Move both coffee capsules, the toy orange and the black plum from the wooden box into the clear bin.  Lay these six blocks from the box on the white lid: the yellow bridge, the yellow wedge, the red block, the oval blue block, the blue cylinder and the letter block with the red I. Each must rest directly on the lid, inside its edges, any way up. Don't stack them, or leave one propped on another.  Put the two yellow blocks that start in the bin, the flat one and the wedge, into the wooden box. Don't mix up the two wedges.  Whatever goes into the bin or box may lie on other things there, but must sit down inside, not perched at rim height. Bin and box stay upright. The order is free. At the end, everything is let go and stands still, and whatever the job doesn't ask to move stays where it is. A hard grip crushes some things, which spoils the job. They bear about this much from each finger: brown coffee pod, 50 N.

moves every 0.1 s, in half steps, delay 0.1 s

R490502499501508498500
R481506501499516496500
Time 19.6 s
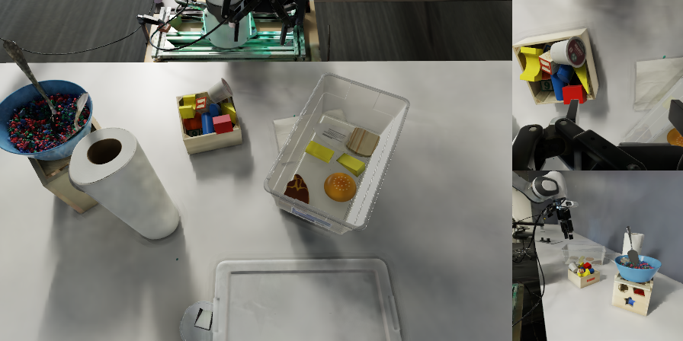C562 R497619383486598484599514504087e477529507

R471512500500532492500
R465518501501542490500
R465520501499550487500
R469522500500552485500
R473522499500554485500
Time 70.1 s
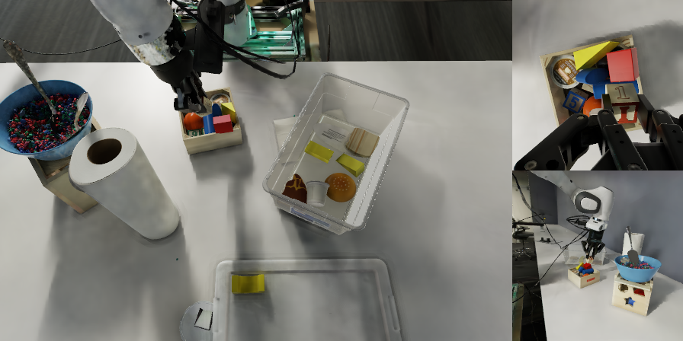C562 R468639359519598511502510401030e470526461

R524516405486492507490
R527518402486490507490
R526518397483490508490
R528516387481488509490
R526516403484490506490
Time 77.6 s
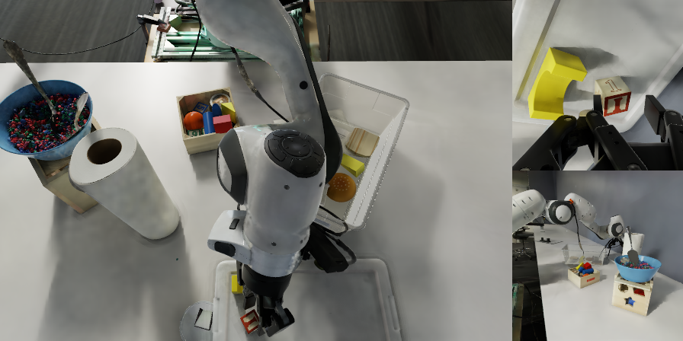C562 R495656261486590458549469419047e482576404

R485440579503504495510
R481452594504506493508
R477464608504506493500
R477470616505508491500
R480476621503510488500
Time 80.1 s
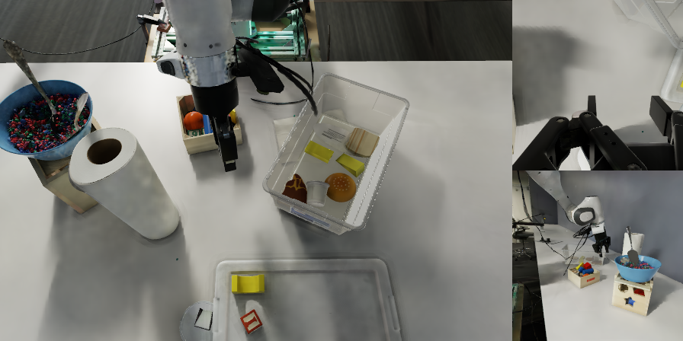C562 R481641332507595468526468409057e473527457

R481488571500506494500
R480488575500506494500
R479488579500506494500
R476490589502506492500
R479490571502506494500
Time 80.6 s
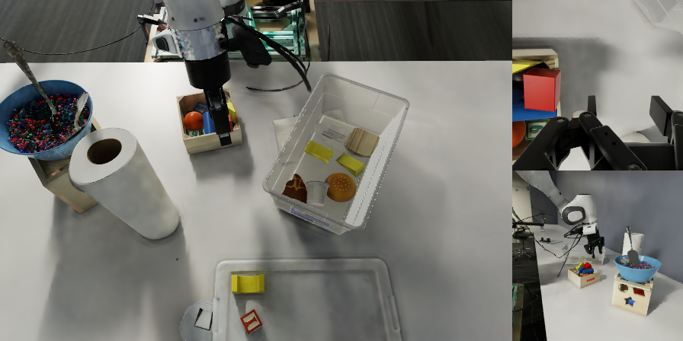C562 R479641346511595469522468408057e474525469

R482488568502504494500
R487488563502504494500
R488490561503504495500
R491490556503502495500
R494490546503502495500
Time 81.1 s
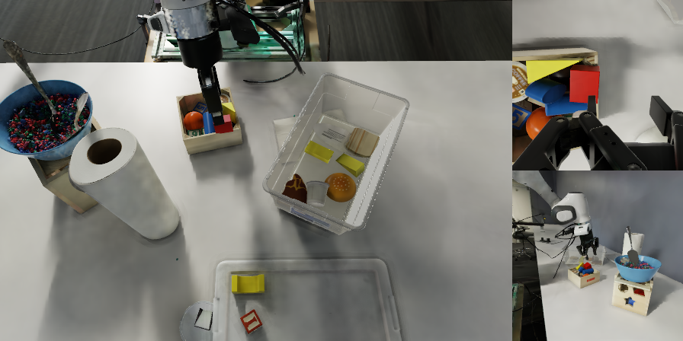C562 R475641357512594469519467407057e474524479

R496490538503502495500
R498492531503502495500
R499492527503500495500
R500492525
R498492522
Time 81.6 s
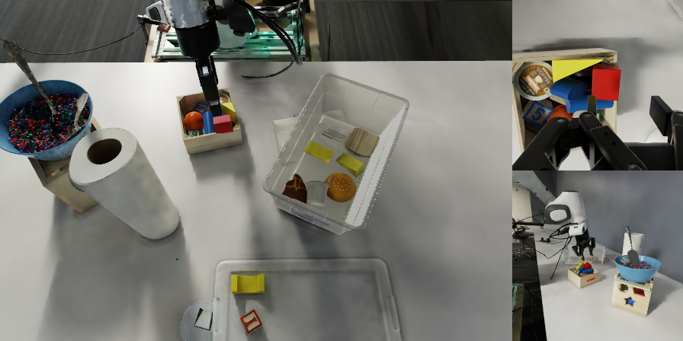C562 R474640363512594469519468407057e474524485

R500492523
R502492517
R503492511
R505492505
R503492503502502494500
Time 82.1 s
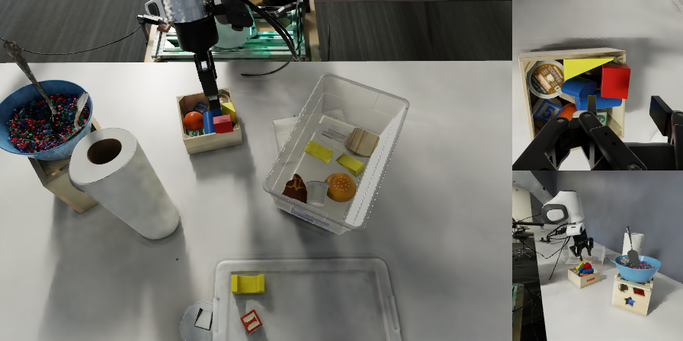C562 R474640366513594470519468407057e474525488

R504494501
R504496499
R503498497
R503498497
hold
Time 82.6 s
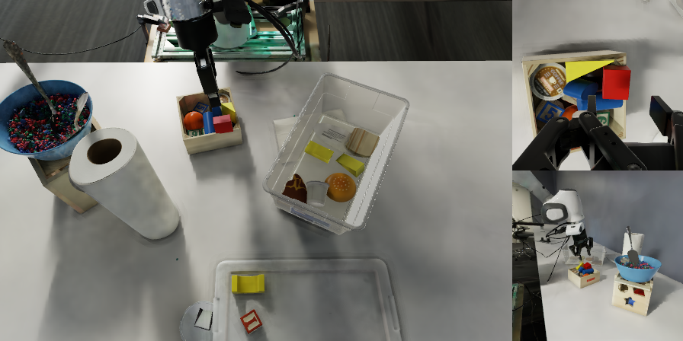C562 R474639366514594470517468407057e474525489

hold
R499500496
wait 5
R502516494502500501488
R505530489504502501488
R507546483502502501491
R508552479
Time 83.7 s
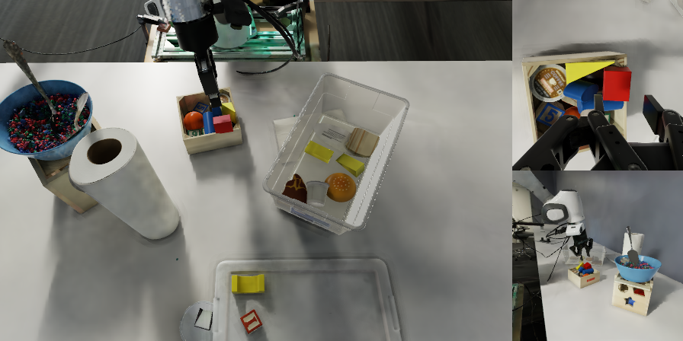C562 R474641366515595471517469407044e474524488

R506544477
R504542476
R502534478
R501528480
R501526482495500505500
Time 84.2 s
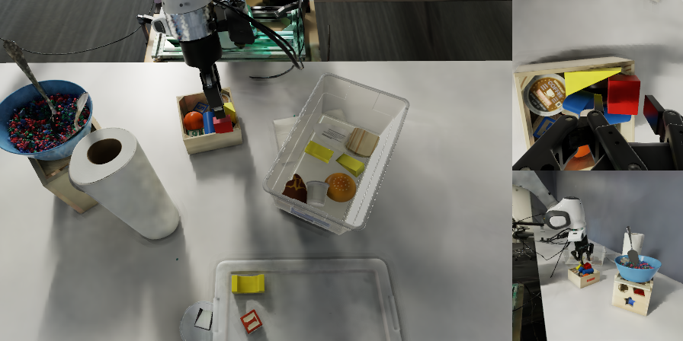C562 R476648364515595473516470406045e473524480

R501522482495500505500
R501520482495500503500
R501520482
R501522482
R500516485495498503500
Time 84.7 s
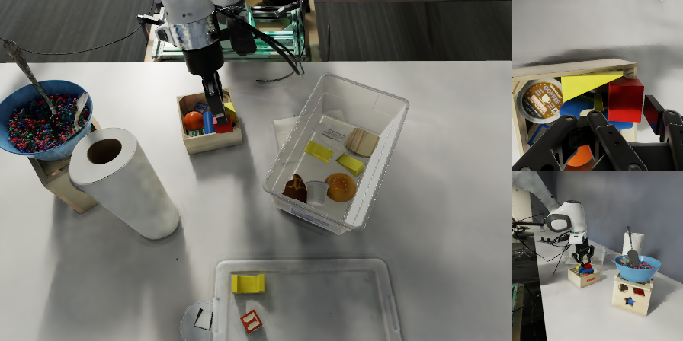C562 R476652363515595473516470406045e473524476

R497512487495498505500
R496508491495500503500
R496508493
R498506493
R498506493
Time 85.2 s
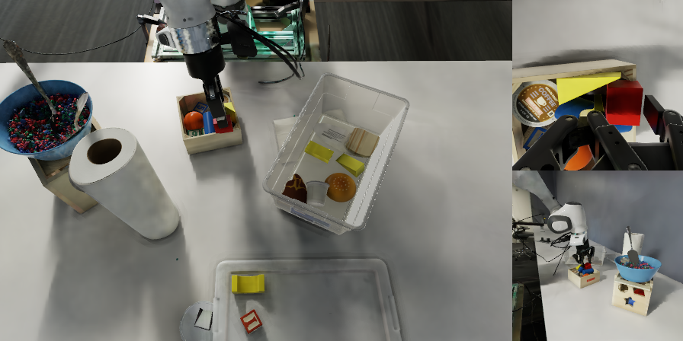C562 R477653362515595472516470406045e473524473

R497506495
R499504498
hold
hold
R499500504
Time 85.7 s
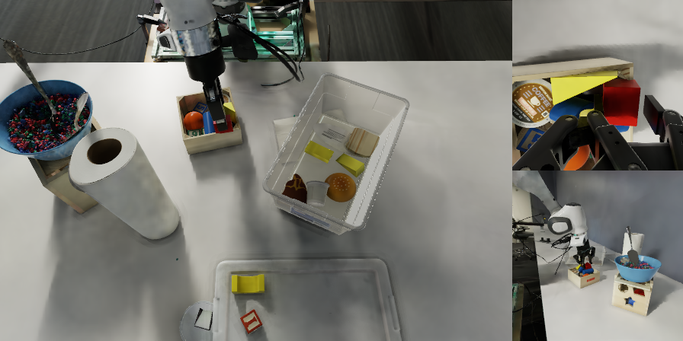C562 R476653361514595471516469407045e473524472

R499500504
R499500504
R499500504
R501500504
R501500504
R501498504
R501498504
R501498504
R501498504
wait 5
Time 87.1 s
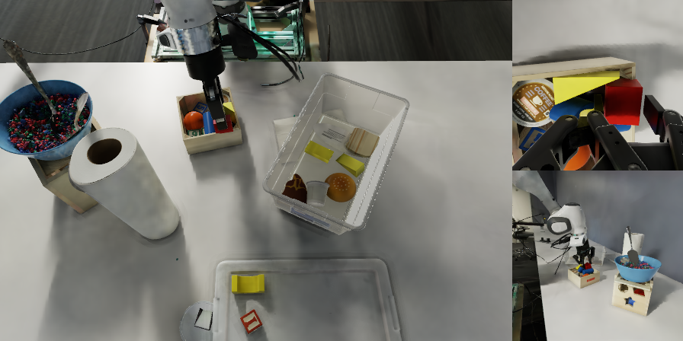C562 R476653361514594470516468407045e473524473

hold
R500500500502500501460
R500500500502500501460
R501500498502500501460
R501498498500500500466
R501498498500500500466
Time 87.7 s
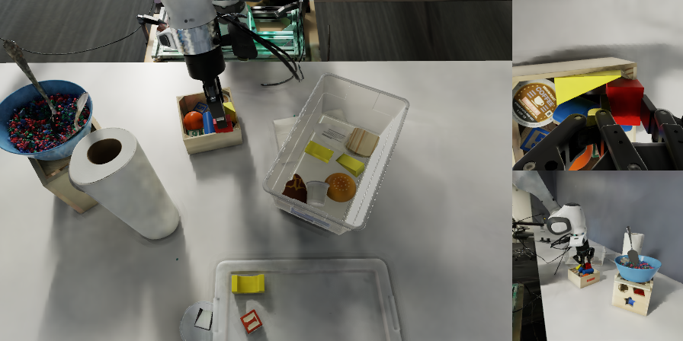C562 R476654362514595471516468407033e473524473

R501498498500500500466
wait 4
R499486498
R499474498
R499450498
R497428497
R494416498
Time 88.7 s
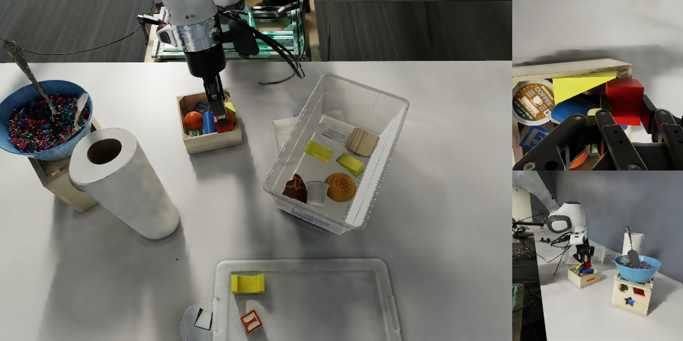C562 R477649361514595471517469407033e473524477

R494412500
R493438502
R493464502
R493486502
R494500500
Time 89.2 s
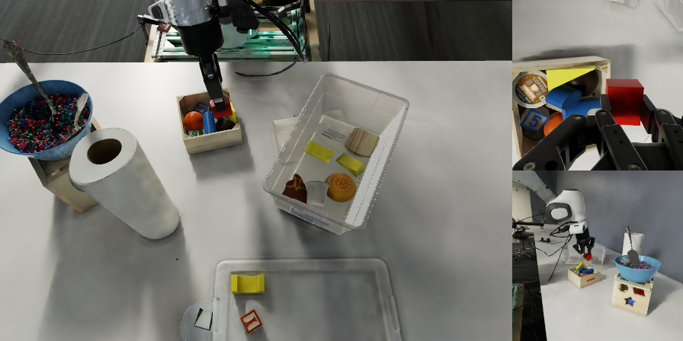C562 R477638361515594470517468407033e474524485

R494504500
R494502498
R497502497
hold
hold
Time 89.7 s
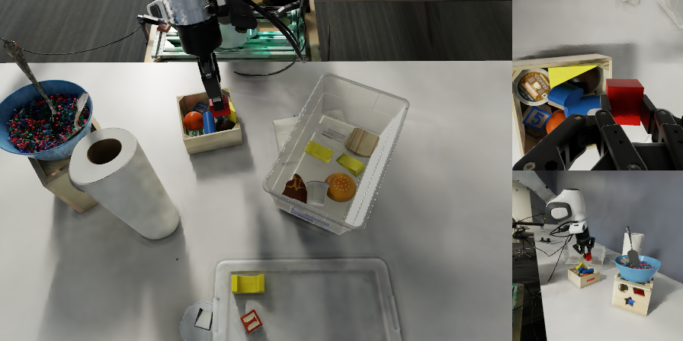C562 R476638362514594470516468407033e474524485

hold
hold
hold
hold
hold
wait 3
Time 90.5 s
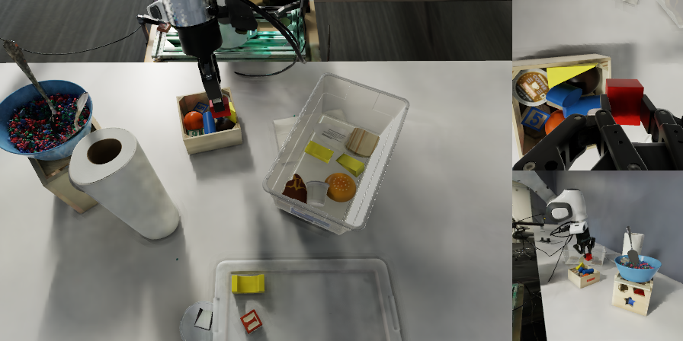C562 R476638361514595471516469407033e474524484

hold
R508492479
R516484455
R527480431502502501490
R534480414
R536484406504504501490
R526494428
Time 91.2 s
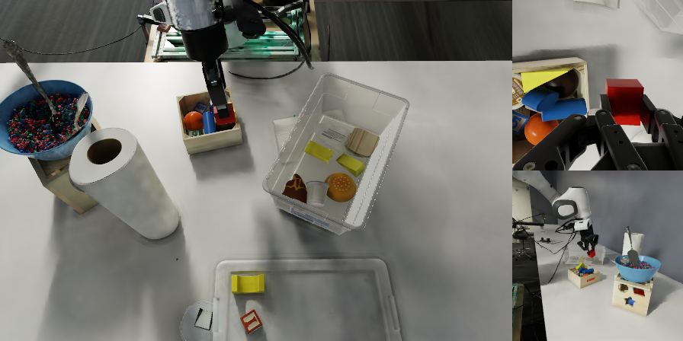C562 R481634351513595470516468406033e474524478

R524496426504504499490
R525496422504504499490
R530492411504504499490
R526494426
R529496423504504499490
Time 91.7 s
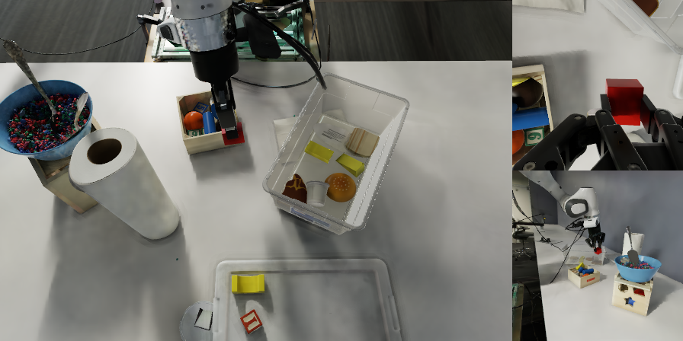C562 R485633338512595472514470406033e474525465

R531498417504504499490
R535496408504506499490
R531498425
R534500420
R537502417502504499490
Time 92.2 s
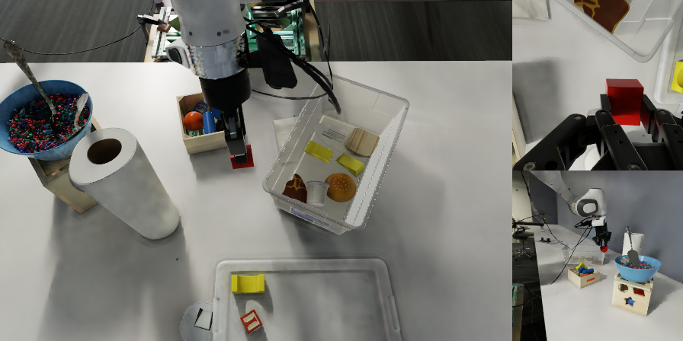C562 R489632326511596473511472405033e473528454

R542500406502504501490
R537500423
R542504420502504499490
R545508417504504499490
R548508407504504499490
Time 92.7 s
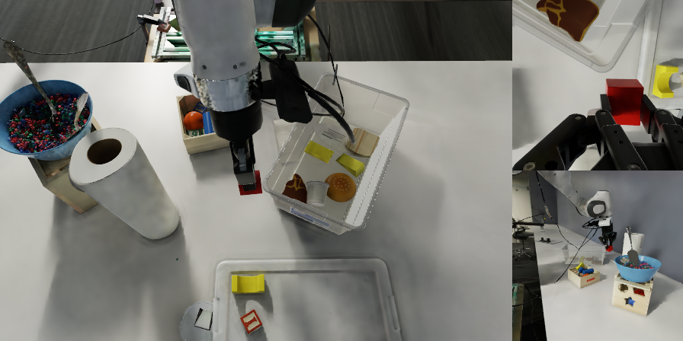C562 R494633312510596475508474404033e473534440

R542506422
R543512418502504501490
R544516414
R548518405502504501490
R542514422
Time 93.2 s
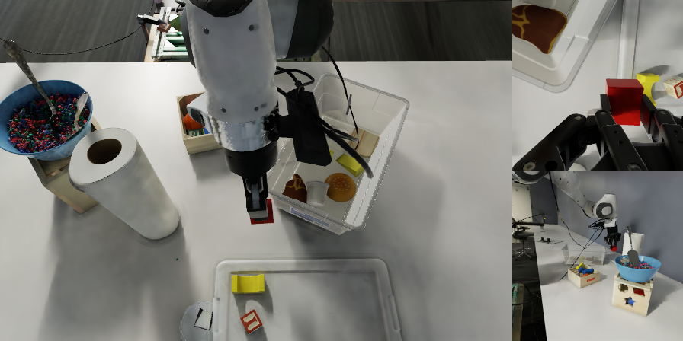C562 R498636300509597476505476403033e474541429

R543522418502502501490
R541528416501502502490
R545534409501504502490
R543526425
R543538427
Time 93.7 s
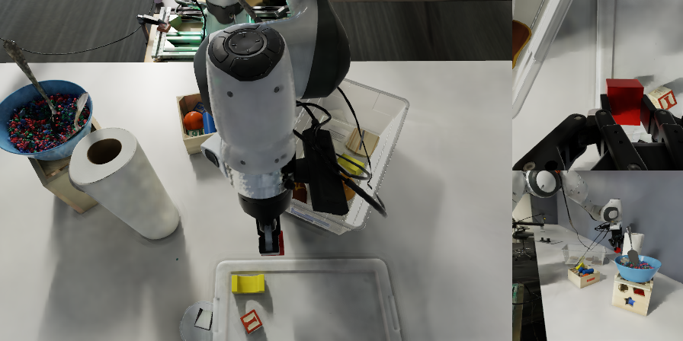C562 R503642286508597479502478402033e476554416

R542548429498502501490
R540554430
R537558441
R535556454499500502490
R531546463
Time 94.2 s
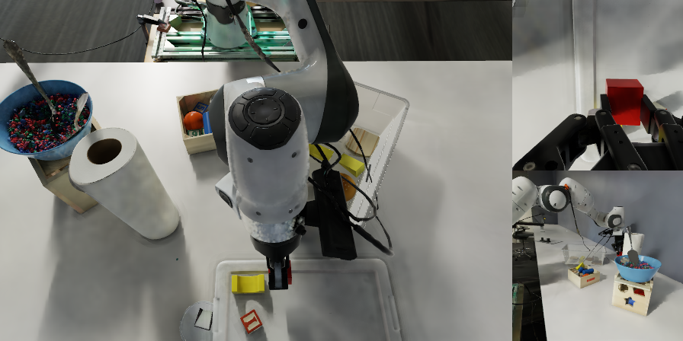C562 R506654278507598479500479402033e479566408

R528526472
R527516478
R525510484
R524510488
R523510490
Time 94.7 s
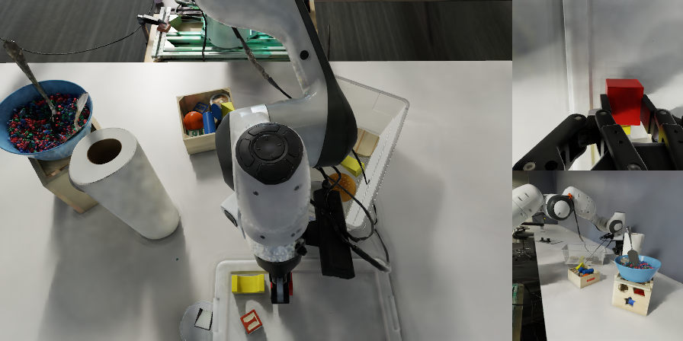C562 R507660276507598480499480402033e480573404

R522504489
R522504489495498503490
R522504487493498502490
R524506488493498502490
R525504486493498502490
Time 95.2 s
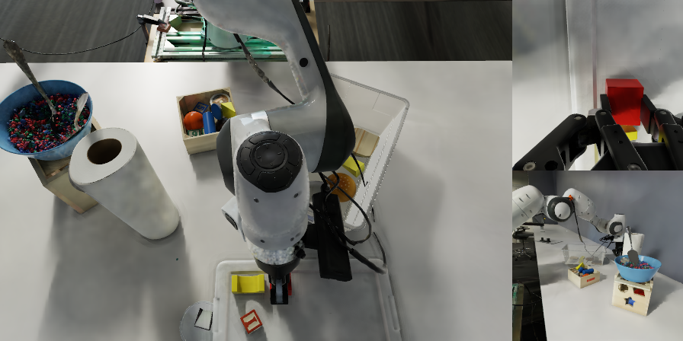C562 R507664276507598482499482402033e480575404

R525500486491498502490
R525496484492498500490
R525496484492498500490
R525496486492498500490
R525496486492498500517
R522496489494498500517
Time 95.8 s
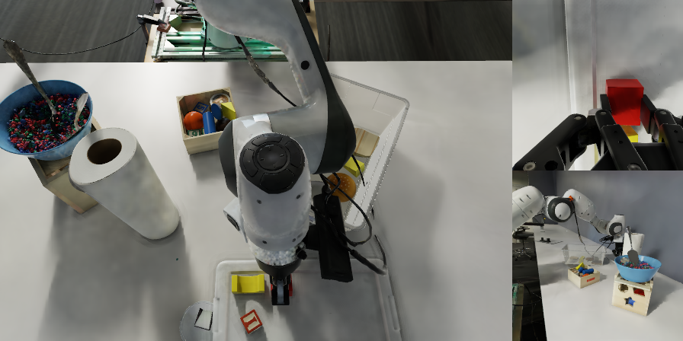C562 R507664275507598480499480402033e481575404

R516496494496498501517
R507496496498500499510
R501496498
R496498499
R496498499
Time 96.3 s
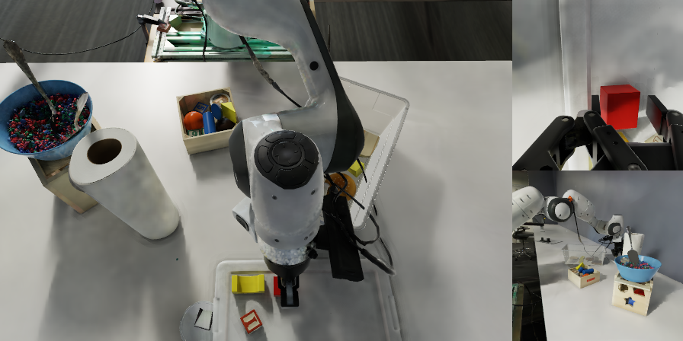C562 R510664274506597478500478402050e482575404

hold
hold
hold
hold
hold
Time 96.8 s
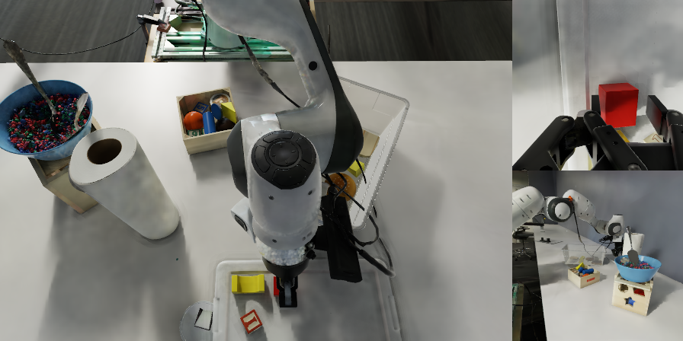C562 R509664274506597478499478403050e482574404

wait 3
R500478506
R499456512
R496428522502496501500
R493404533502494501500
R483394570504490501537
R473394607506486502537
R466416632507484504535
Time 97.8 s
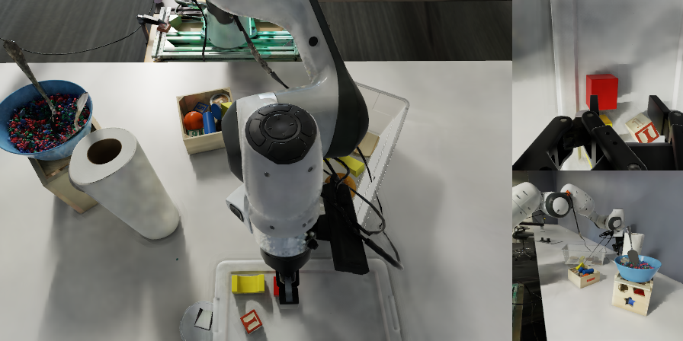C562 R508650275507597475502475403063e481567408

R463434643507484504525
R465452646505484503515
R475474617503488503506
R473482615501486504500
R473486615499486504500
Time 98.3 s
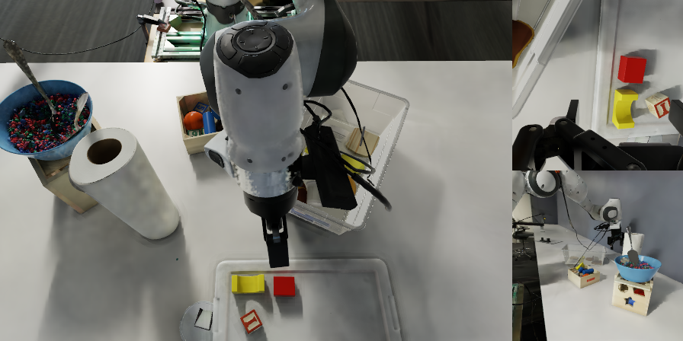C562 R504640290508597478509478403087e477550420

R471484623499484504500
R474484603499488502500
R473482609499486502500
R472484613497484503500
R469486622497482503500
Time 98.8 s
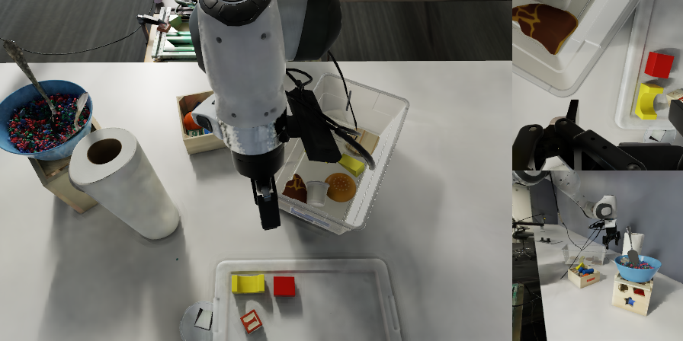C562 R499637305509597479518478404087e475539432

R474490603497486503500
R473492609499486504500
R472494613497486503500
R469496622497484503500
R472496602497488503500
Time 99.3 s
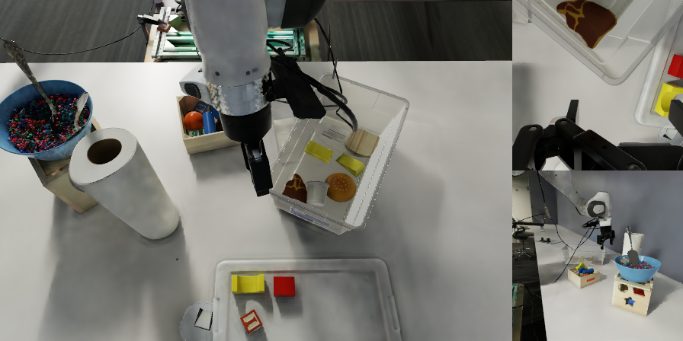C562 R495635319510597479526477406087e474532444

R471498606497486505500
R470498610497486505500
R468502620497484505500
R471502600497488503500
R468504603497488505500
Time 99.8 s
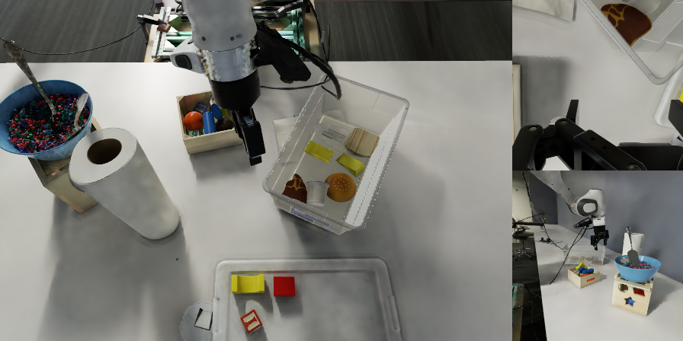C562 R492634332511597479533477408087e474527455

R466508609497488505500
R462512618497486505500
R467510599497488503500
R464512602497490503500
R463514606497490503500
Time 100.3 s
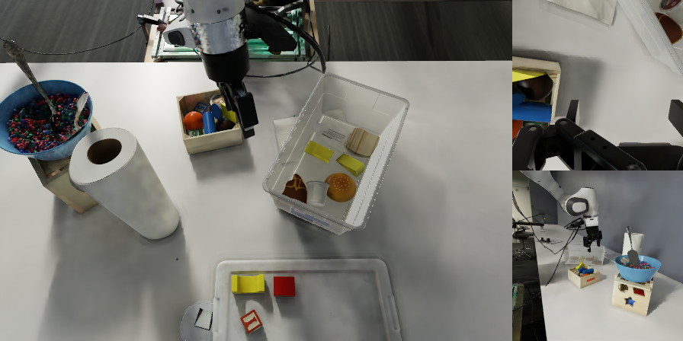C562 R488634346512597480540477411087e475525468

R463520614497488505500
R470518597495490505500
R473520592495492503500
R477522585495494503500
R477524579497494503500
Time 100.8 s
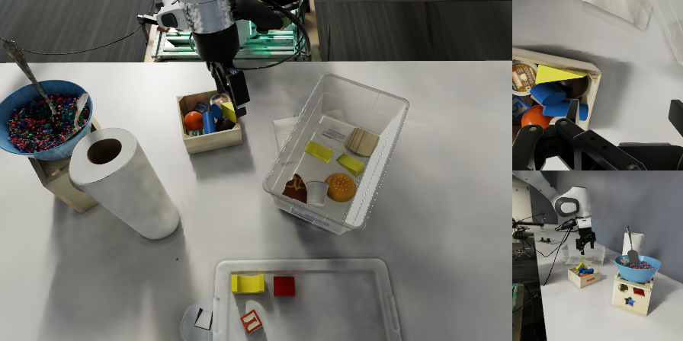C562 R483636359512597480545477414087e475524480

R480524573497494503500
R485522564498494501500
R487520555
R489520549
R492520545
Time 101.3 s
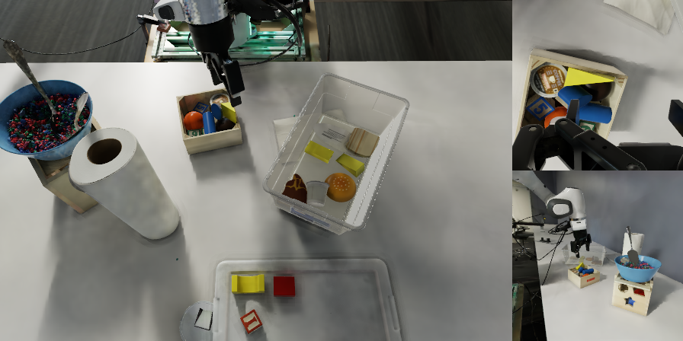C562 R481639367512597480547477415087e475524486

R492522544
R493522542
R493522542498496501500
R494518536
R496514532
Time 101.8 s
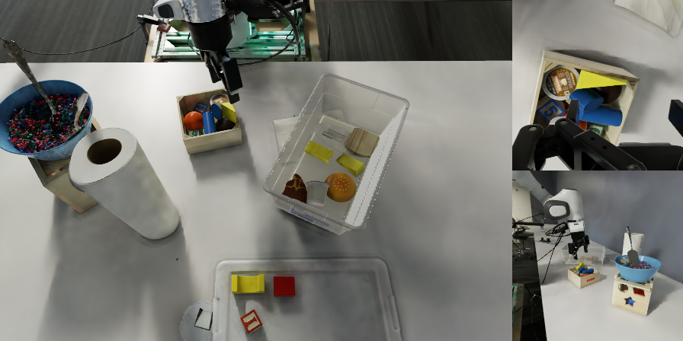C562 R479641370511597480548477415087e475525489

R497512526
R498512524
R498512524
R498512524
R498510522
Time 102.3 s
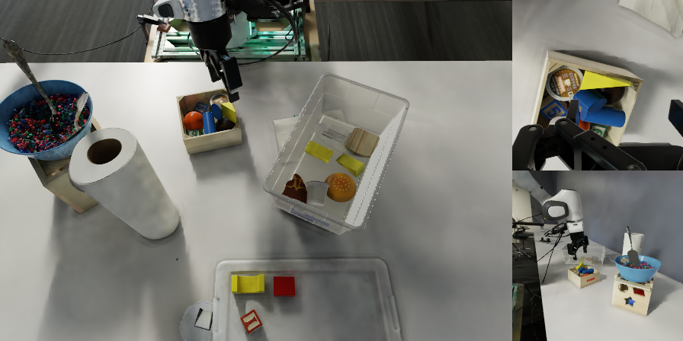C562 R479641372511597479549476416087e475525490

R500506516
R500502508
hold
hold
R499500496
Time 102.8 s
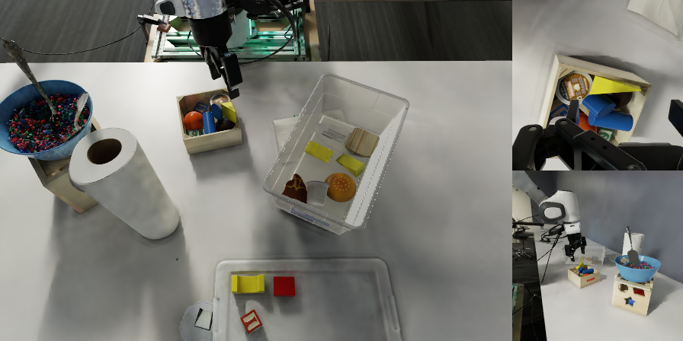C562 R479642374511597479549476416087e474525493

R499500496
R501500496
R501500496
R501500496
R501500496
R501500496
R501500496
R501500496
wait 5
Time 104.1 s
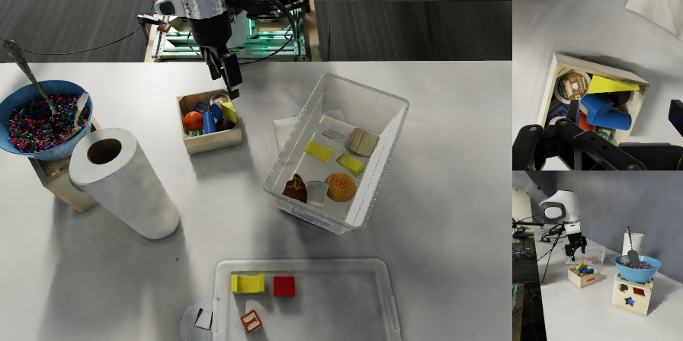C562 R479642373511597479549476416087e474525492

hold
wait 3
R498506501495498497500
R497512503489494493500
R495522503486490490500
R492530506482490489500
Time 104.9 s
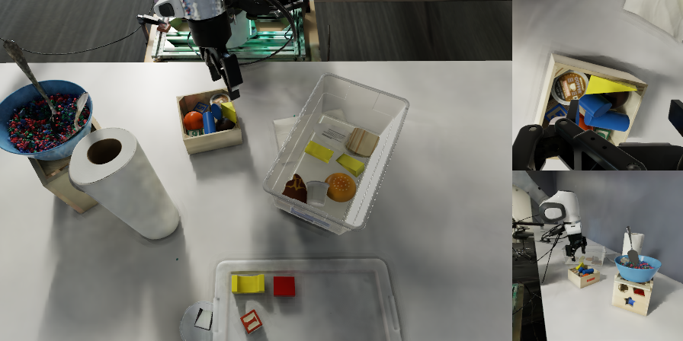C562 R479643373515596476550472418087e473525492

R495536505488492492500
R498536501491496495500
R503540497494498498500
R506542491
R504538493
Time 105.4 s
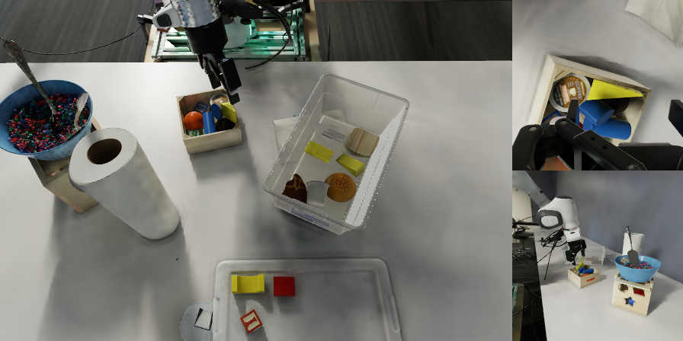C562 R480648372519594472551466421087e471525488

R502536494
R498530493
R498526493
R498522493
R498520491
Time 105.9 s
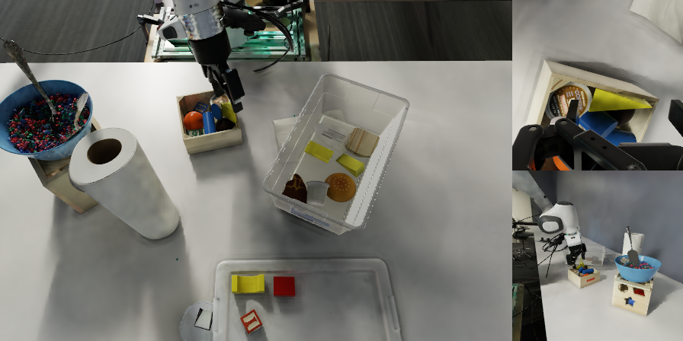C562 R481653372519594473552467421087e470524482

R498520491
R498516491
R496512491
R496506493
R496502493
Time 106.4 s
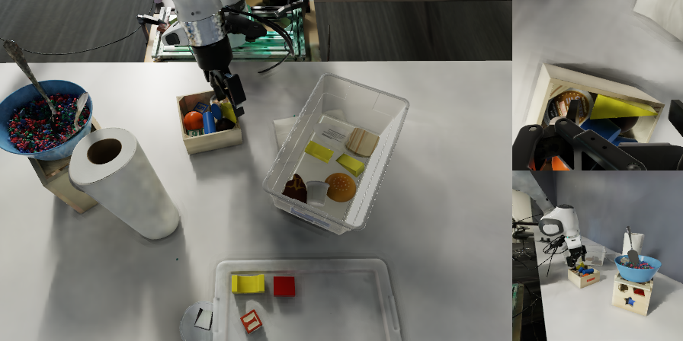C562 R481656371519594473552467421087e470524479

R495500495
R495500495
R495502497
R496502499
hold
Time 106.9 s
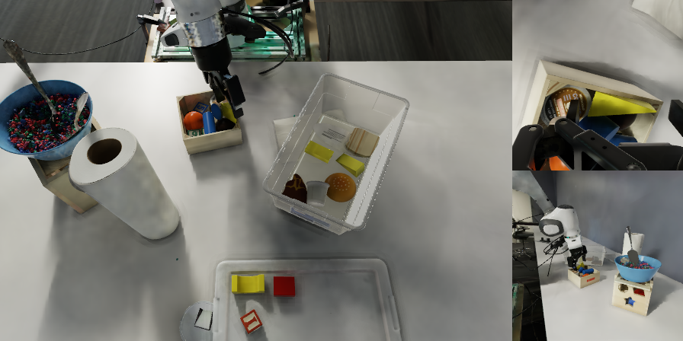C562 R481656370519594471552466422087e470524478

hold
hold
hold
R499500502500500500460
R499500502500500500460
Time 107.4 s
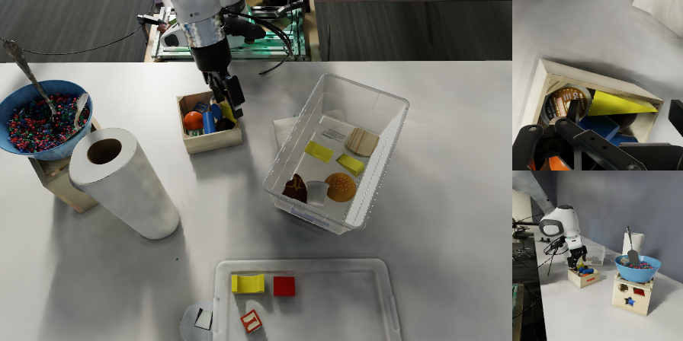C562 R481656370519594471552466422085e470524478

R499500502500500500460
R499500502500500500460
R499500502500500500460
R501500502500500500460
R501500502500500500460
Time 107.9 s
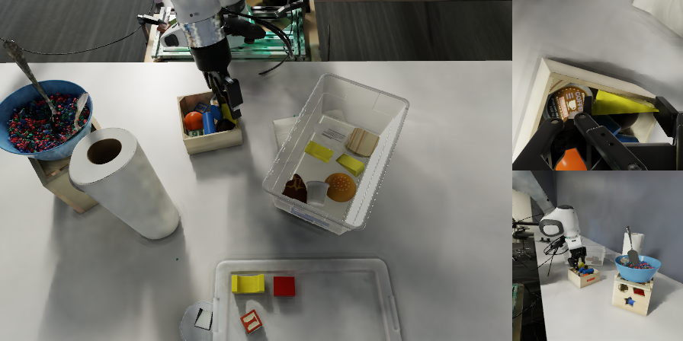C562 R481656370519594471552466422064e470524479

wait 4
R501488502
R501476504
R503450505
R504426509
R503412513
R500404515
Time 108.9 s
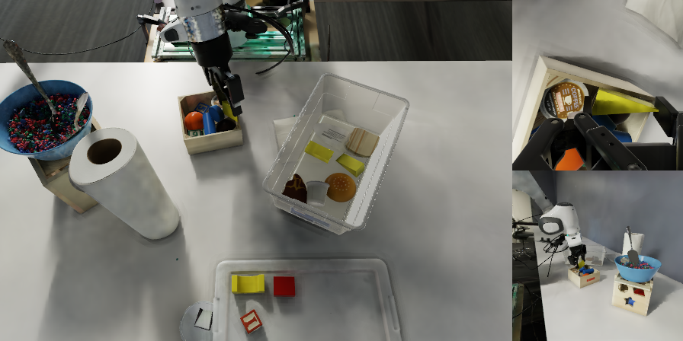C562 R481652370519594470552465422064e470524482

R496428514
R493454511
R491478510505502503490
R489492509507502504490
R489498509507502504490
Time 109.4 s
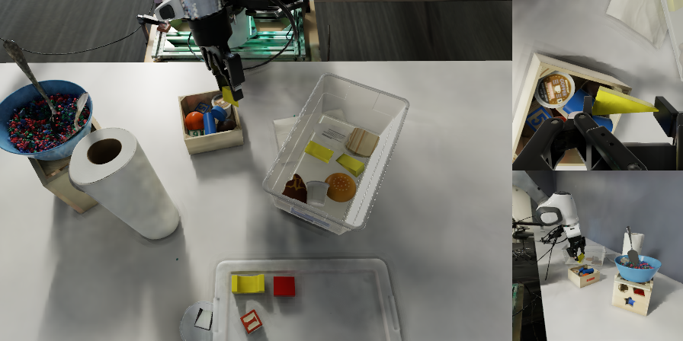C562 R482641371520593469552462424064e470525493

R490498508507502504490
R493496504506502502490
R496494501
R499492498
R501494498
